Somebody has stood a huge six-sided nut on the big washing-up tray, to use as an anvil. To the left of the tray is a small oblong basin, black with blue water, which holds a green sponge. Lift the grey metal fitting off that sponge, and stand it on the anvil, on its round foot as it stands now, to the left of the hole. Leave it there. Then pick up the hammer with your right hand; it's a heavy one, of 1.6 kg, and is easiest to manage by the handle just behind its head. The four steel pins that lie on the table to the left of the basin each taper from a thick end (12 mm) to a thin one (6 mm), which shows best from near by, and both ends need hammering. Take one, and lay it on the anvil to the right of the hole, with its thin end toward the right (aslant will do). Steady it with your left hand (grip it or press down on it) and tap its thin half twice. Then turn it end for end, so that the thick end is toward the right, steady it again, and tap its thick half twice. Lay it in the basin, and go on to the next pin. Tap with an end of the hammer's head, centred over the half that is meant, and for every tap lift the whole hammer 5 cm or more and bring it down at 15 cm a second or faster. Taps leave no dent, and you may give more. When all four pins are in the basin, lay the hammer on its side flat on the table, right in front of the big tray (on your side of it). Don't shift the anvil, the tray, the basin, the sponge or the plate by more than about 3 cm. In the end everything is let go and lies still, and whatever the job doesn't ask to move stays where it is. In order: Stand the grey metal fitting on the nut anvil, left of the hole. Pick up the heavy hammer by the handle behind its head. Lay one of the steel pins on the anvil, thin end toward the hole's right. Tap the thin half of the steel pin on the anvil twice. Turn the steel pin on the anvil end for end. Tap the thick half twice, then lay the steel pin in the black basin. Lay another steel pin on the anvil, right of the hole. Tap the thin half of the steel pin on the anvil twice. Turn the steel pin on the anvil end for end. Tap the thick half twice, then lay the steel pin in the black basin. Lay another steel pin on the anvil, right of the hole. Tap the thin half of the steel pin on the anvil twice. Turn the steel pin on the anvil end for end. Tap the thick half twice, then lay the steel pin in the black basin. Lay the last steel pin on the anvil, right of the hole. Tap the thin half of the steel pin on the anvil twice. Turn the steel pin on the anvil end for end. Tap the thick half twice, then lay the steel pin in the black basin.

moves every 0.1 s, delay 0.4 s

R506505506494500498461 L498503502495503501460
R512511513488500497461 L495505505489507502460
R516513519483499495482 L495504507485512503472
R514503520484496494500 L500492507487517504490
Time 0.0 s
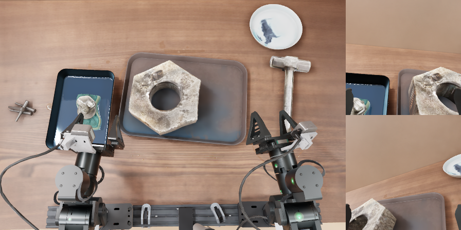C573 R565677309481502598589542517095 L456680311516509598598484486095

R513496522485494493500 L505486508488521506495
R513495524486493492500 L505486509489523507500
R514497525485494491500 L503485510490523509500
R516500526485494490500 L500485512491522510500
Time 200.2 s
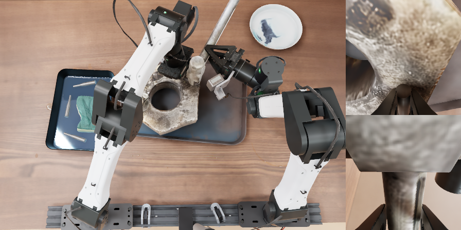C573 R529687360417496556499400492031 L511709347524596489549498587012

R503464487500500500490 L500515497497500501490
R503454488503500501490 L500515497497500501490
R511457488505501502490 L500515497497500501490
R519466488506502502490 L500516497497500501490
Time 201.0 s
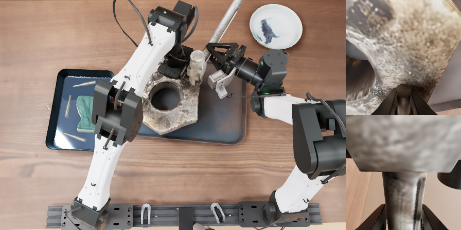C573 R530683360419506558497400505031 L511709347524596489549498587012

R542496478499503501490 L503495502501500499500
R538496476499502502490 L503483502504500497500
R536497476499501502490 L506469501508501496500
R535498476498501502490 L509455500512502495500
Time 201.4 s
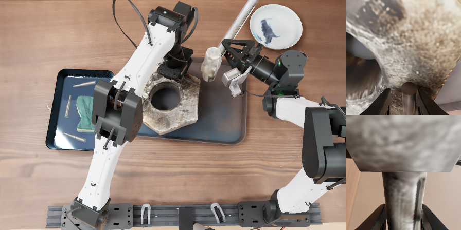C573 R542678360422502562498400500031 L511709346523596487549500587024

R524501478497501502490 L508453499512502495500
R525502478497501502490 L513457493514504499500
R527503478497502502490 L517466491515505502500
R520504478496501502490 L513474490512504503500
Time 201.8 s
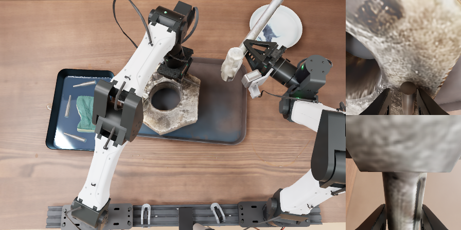C573 R555675358425499566498400497031 L511709346523597488549499587025

R522504480496502502490 L510477490511503503500
R520505481496503503490 L506477494511502503500
R520506482496503503490 L504474496511502502500
R516507483495503503490 L503472498510501501500
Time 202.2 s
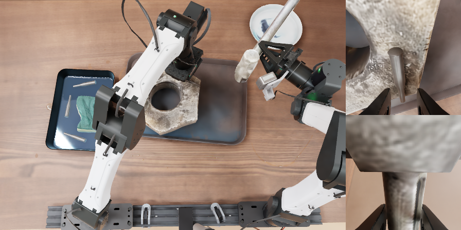C573 R563674356425498567498400495031 L517704345523597496553491584025

R514510485493503504490 L500471499510509500516
R512510486493503504490 L497472501510514500516
R511510487494503504490 L495472502510518500508
R511509488494504503490 L495472502509520500500
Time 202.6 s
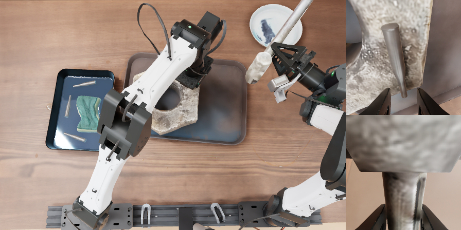C573 R571672354426496567498400492031 L522706342516599501559490580025

R511510489493504504490 L496471501509521500500
R509511490493505504490 L497472501512539502500
R507510491494505504490 L497472502514556505500
R505510492494504504490 L497473501515571508500
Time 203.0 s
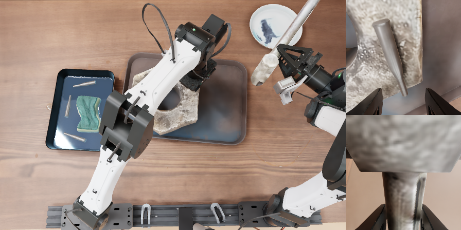C573 R574672353426496567498400492031 L523706342514599503566489574041

R504511492493504504490 L496473502515578510500
R504512492493504504490 L496473503514581511500
R505511493493505504490 L496473504513582512500
R504510493494505504490 L497473506511583512500
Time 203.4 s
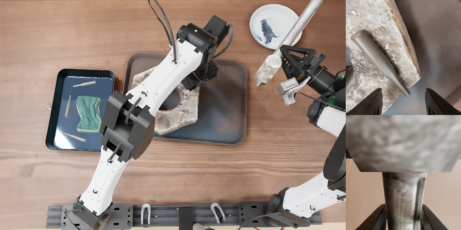C573 R576671352426496567498400491031 L523706342511599504590488542041

R503508495495504503490 L498474506510584513500
R501504498497502501490 L499477507508584514500
L498482505506584516500
L499484506504584515500
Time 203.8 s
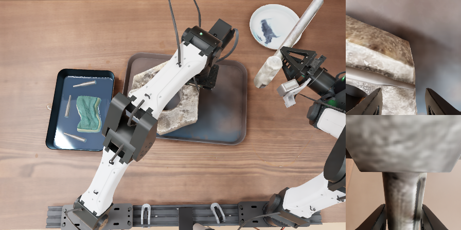C573 R577673351427497568499400494031 L522705341503600505594499466041

L498488505502584514500
R499501499 L498489505500576512500
R499501499 L497488503499569511500
R499501499 L499488503500548507500
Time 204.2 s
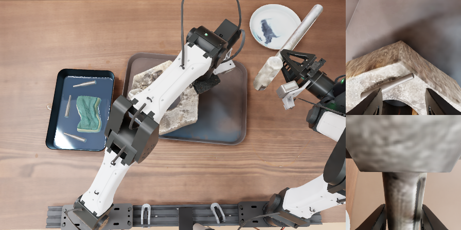C573 R577674350429498570502400499031 L523703342497599510549510413041

R499501499 L500487503501529503500
R499501499 L501487503502515500500
R499501499 L501486503502508498500
L500487502501505498500
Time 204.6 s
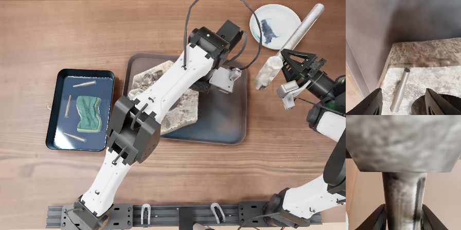C573 R577674350429498571501400498031 L523703342492599513469510405041

L500487502501503498500
L501487503502502497500
L500489502
L499491501
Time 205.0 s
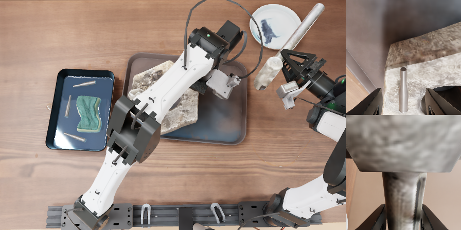C573 R577674350429498571500400497031 L522703342491599513454508412041

L500492500
L501492500
L501492500
L501492499
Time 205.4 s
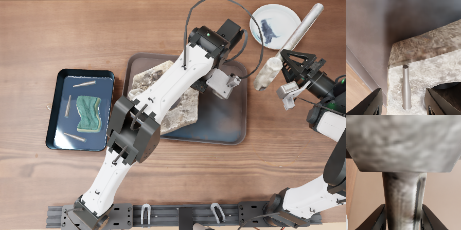C573 R577674350429498570500400497031 L523702342491599514450508414041

L501493499
L500495499
hold
L499502499
L499504499
L499504499
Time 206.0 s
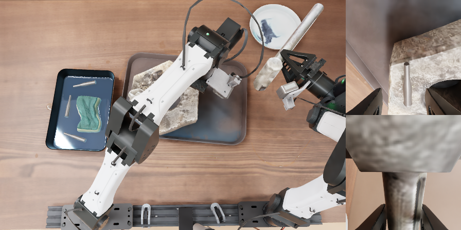C573 R577674350428498570500400497031 L523701342493599515450510414041

L499504499
L499504499
L499504499
L499504499
L500503499
L500502500
L500502500
L499509502498498501485
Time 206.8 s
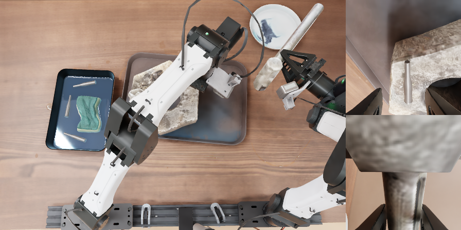C573 R577674350428498570500400497031 L523699342493599516450510414041

L498516504497496502485
L499523503496496503492
L499529504495497504500
L500531504495497504500
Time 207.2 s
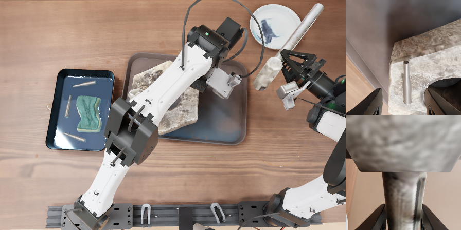C573 R577674350428498570500400497031 L523700342493599515450510414041

L500528505495498503500
L500522505497498502500
L500518505497498502500
L500514504498498502500
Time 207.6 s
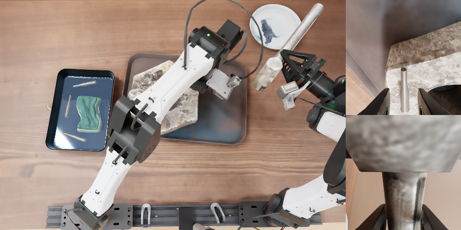C573 R577674350428498570500400497031 L523704341491599512452506413027

L500514505
L500512504
L500512504
L500512504
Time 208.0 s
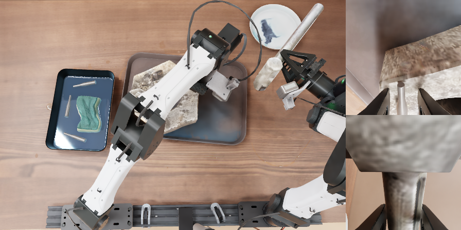C573 R577674350428498570500400497031 L523708341489599509452503412027

L500513504
L499513503
L499513503
L499513502499500501474
L498513502499500501474
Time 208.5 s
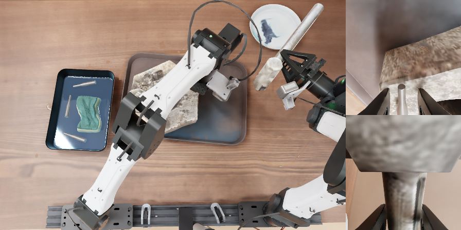C573 R577674350428498570500400497031 L523709342488599509453502412027

L500500500500500500492
L500500500500500500492
L500500500500500500492
hold
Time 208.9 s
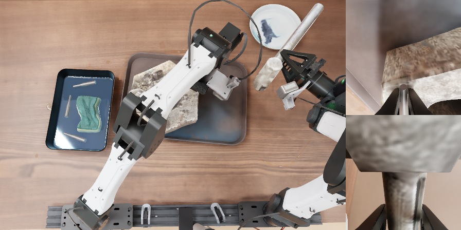C573 R577674350428498570500400497031 L523709342488599509453502412009

L500489501502500498492
L501477501505500497492
L494467504506498495492
L488458507507496493492
L478460511505494493492
L471463511503493494492
L472468509502493495492
L475471506501494495492
L486472500501483492492
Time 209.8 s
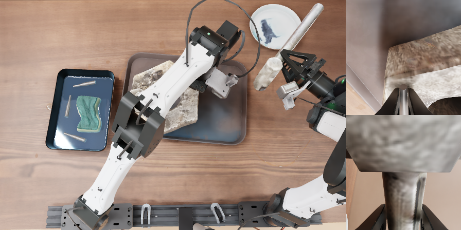C573 R577674350428498570500400497031 L522708343489599509455503411008

L495472496501471490492
R493499501 L501472494500452487492
R485499502500498500490 L504472493500437485492
R474497504500497500490 L504472496499427484492
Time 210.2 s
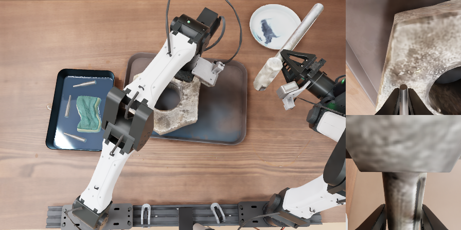C573 R577674350428498570500400497031 L512707350491599507466504406008

R463495505501495500490 L503472496497422485492
R454493505502494499490 L503472495495420486492
R453491505503494499490 L504473495493419487492
R454489505503494499490 L505473495491419488492
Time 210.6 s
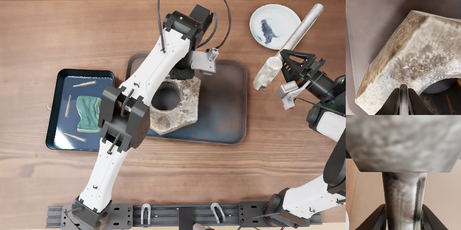C573 R577674350429498570501400498031 L510707349497600501512501401008

R457486506504495498490 L505474495490418489492
R458484508505496498490 L505474496488418491492
R458479509508496498490 L504475495485419492492
R457474511511495498490 L504476496486419494492
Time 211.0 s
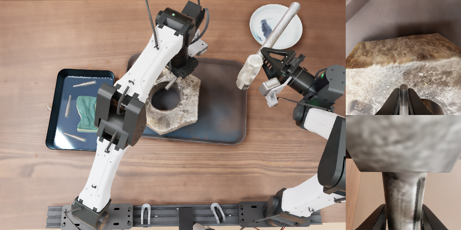C573 R563676352424500565502400502031 L510707350507600496579492439008

R459474510510495498490 L504477498489424497492
R469478509509496498490 L504477497492442499492
R474484508508497498490 L503478496494455499492
R477485508508498499490 L503478496496465499492
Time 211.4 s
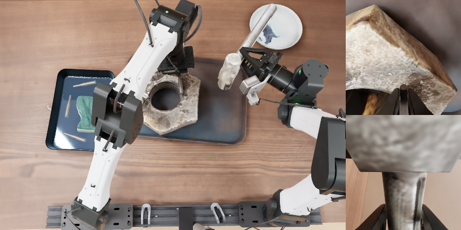C573 R550677354422503563502400507031 L509707349517598492597484517008

R477485509509498499490 L503479496498471499492
R479486508508497499490 L502479497499477499492
R482486507508497499490 L502479496500483499492
R484484506509497499490 L501479495501490499492
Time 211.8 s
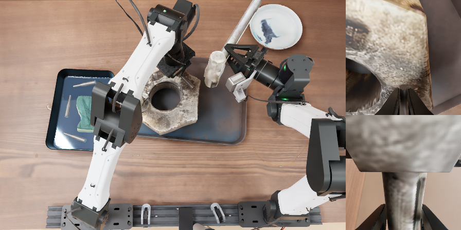C573 R540675355420502560501400506031 L510706349520598493571491570008

R484484506509497499490 L502479495502495499492
R483484505509497499490 L502479495503498498492
R482484505509497499490 L502479495503499498492
R482484505509497499490 L502479495503500498492
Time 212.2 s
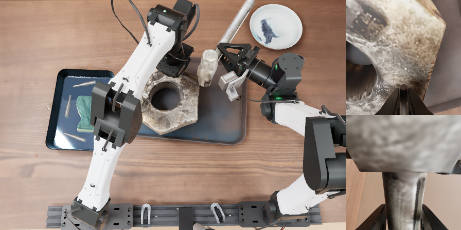C573 R536676356420503560501400506031 L510706349520598494553495585008

R485483505509496499490 L501477497504500498492
R489483505509497499490 L501479498504501498492
R491482504509497500490 L500484499503501499492
R491482504509497500490 L500493498
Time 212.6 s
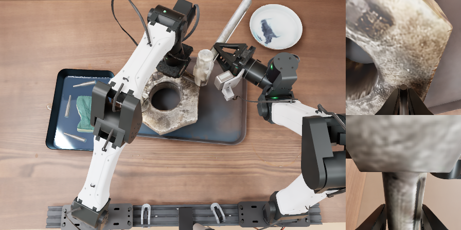C573 R533677356420503560500400506031 L510707348520598493550496587008

R491482503509496500490
R490481503509496500490 L500502499
R491483501509496500490 L500502499
R493486499507497500490 L500502500
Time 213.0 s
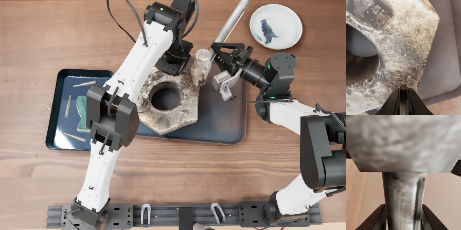C573 R532677357420504560500400506031 L510701349522597498549491587008

R496494498503497499490 L500502500
L500502500
L500502501
L500502501
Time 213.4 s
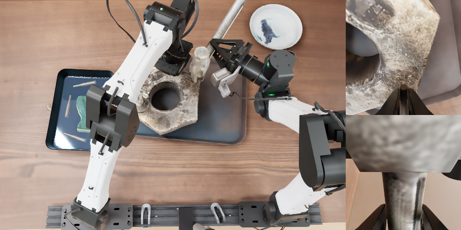C573 R531674358420501560500400501031 L509701348522597497549491587008

R502500502 L500502501
R502500502 L501502501
R502499502 L501502501
R502499502
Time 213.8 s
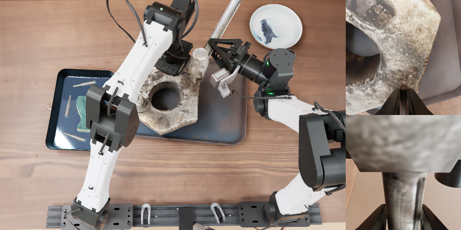C573 R529673357418499557499400498031 L509701348522598497549491587008

R502499501
R501498501
R501498501
R501498501 L501508500498500500492
R501498501 L501515500497500501492
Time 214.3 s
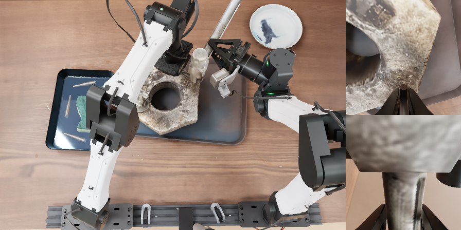C573 R529673357418500557499400499031 L509701348522598497549491587008

L500522500496500502492
L500527500495500503492
L499526499494500503492
L500525500495500503492
R499493500498501500490 L500519501497499502492
R498486501496501499490 L500514501
R499478500497501499490 L500514500497499502492
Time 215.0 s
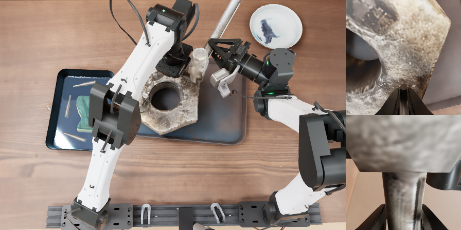C573 R529673357418500557499400499031 L509705348521598494550495587008

R499464497 L500514499497500502492
R497473494508498501490 L500515500
R496488492511496502490 L500515499
R495510490508496502490 L499515499
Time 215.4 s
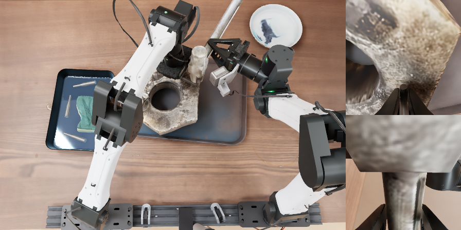C573 R530676359419507558498400508031 L509709348519598491550498587009

R495537489501496501490 L499515499
R496565489494496500490 L499515499
R497583488491497499490 L499514499
R499571487489498499490 L499512499
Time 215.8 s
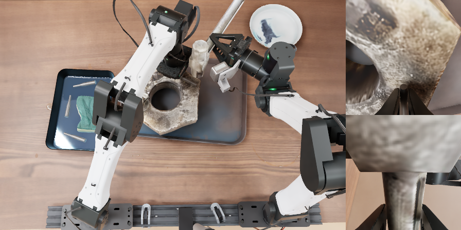C573 R531672360421504561498400504031 L509709348519598491550499587009

R499565487489499496490 L499512499
R498557488492499493490 L499511499
R499527488495499494490 L499511499
R499504487493499497490 L499511499
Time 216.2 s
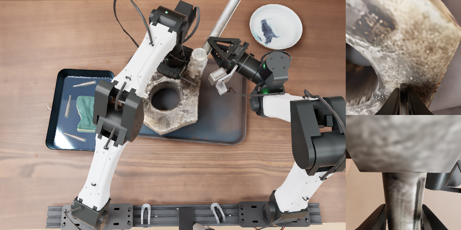C573 R530679361419494558500400490031 L510710348519598490550499587009

R499494487493499497490 L499511499
R498477486497498499490 L499511499
R497460485501497501490 L499510499
R497450486504497502490 L499510499
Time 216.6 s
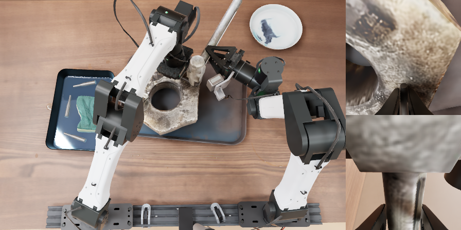C573 R530688361418499558498400495031 L510710348519598490550499587009

R497440487505497503490 L499510499
R496437489504497503490 L499510499
R496440491504497504490 L499510499
R496468492505497504490 L499510499
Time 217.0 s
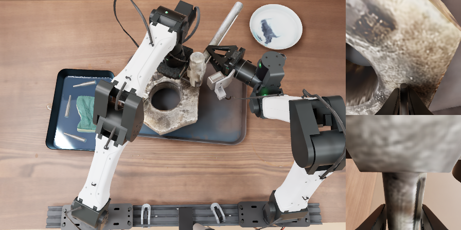C573 R530686360420508560495400507031 L510710348519598490550499587009

R496497492504496503490 L499510499
R496524491501496502490 L499511499
R496546491496496501490 L499511499
R497567490493497501490 L499511499
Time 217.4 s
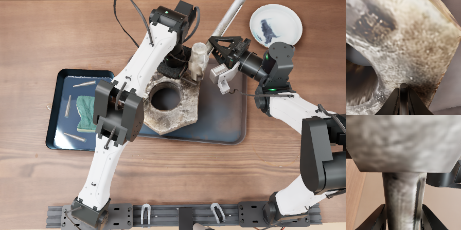C573 R530673360420506560497400506031 L510710348519598490550499587008

R498579488492498501490 L499511499
R498582487490498497490 L499512499
R498579488487499493490 L499512499
R499541487489500494490 L499512499
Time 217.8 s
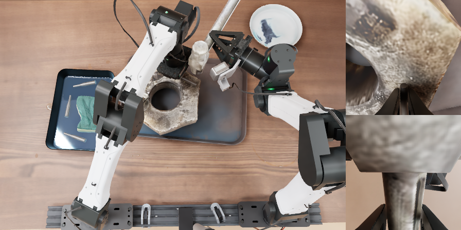C573 R530670361419495559499401490031 L510710348519598490550499587008

R499505486491500497490 L499511498
R499493485493499497490 L499511499
R498476484497498499490 L499511499
R497460483501496501490 L499511499
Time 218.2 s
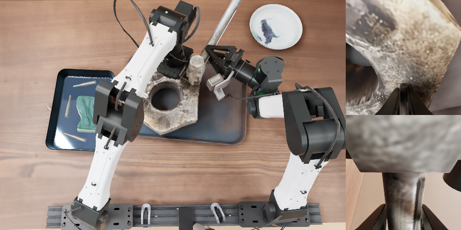C573 R529687361419498558498400494031 L510710348519598490550499587008

R497451484504496502490 L499511499
R503452484505495503490 L499498499501499500492
R508458485504494502490 L499486499503499498492
R517461483501492501490 L489474500504499498492
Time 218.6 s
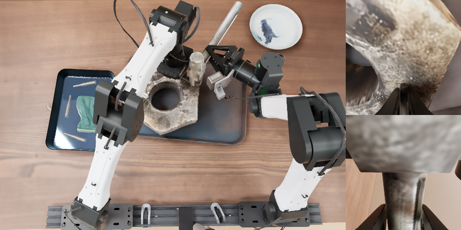C573 R530688361420507560495400506031 L510710348519598490550499587008

R527459482499492500490 L479462501505499498492
R526459474499497495490 L467457503504500499492
R519458466500500490490 L457453505504500499492
R505465460502501487490 L453449511507499498492
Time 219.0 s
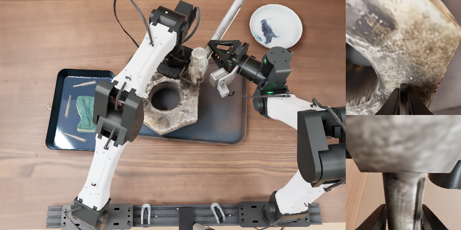C573 R531679359419507558496400506031 L510710348519598490550499587008

R494473459503501485490 L455447513509499498492
R488484461500502485490 L456447510510498499492
R486495462496504486490 L456448509512496499492
R487500464493506487490 L454451506512493499492
